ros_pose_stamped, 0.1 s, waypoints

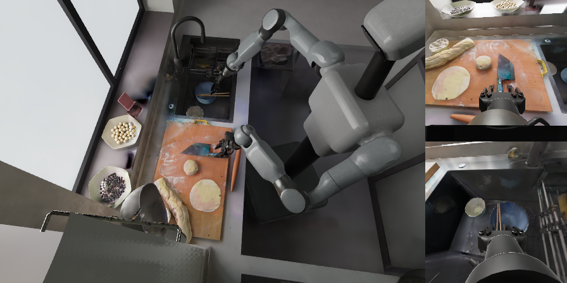R 419 -628 126, 48 -1 -88, -20 -97 -10, 34. L 524 -108 265, 47 -16 -87, -33 -94 0, 50. Camera 660 370 1468, -10 -41 -90, -97 24 0
right_pose: {position: {x: 0.4192, y: -0.6276, z: 0.1259}, orientation: {x: -0.962, y: 0.112, z: -0.248, w: 0.023}}
right_gripper: {position: 0.0341}
left_pose: {position: {x: 0.5240, y: -0.1083, z: 0.2654}, orientation: {x: 0.952, y: -0.161, z: 0.255, w: 0.043}}
left_gripper: {position: 0.0503}

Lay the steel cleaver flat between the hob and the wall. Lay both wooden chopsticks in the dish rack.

right_pose: {position: {x: 0.4231, y: -0.6298, z: 0.1148}, orientation: {x: -0.962, y: 0.112, z: -0.247, w: 0.022}}
right_gripper: {position: 0.0338}
left_pose: {position: {x: 0.5330, y: -0.1081, z: 0.2569}, orientation: {x: 0.952, y: -0.160, z: 0.257, w: 0.044}}
left_gripper: {position: 0.0495}
